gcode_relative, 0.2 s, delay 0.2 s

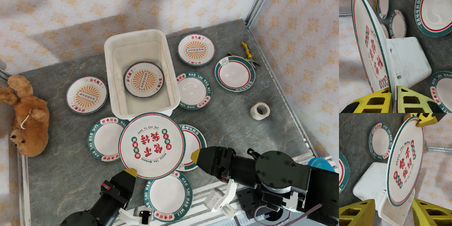R 183 -66 292, 49 70 -52, 30 42 86, 38. L 197 103 259, 59 -63 -51, -34 38 -86, 4. Camera 177 13 753, 29 -9 -95, -29 -96 0

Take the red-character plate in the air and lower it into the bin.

T1 G91 G1 X5.7 Y7.3 Z-9.6 A-0.1 B-0.3 C0.1 S38.8
T2 G91 G1 X0.0 Y0.0 Z0.0 A0.0 B0.0 C0.0 S0.0
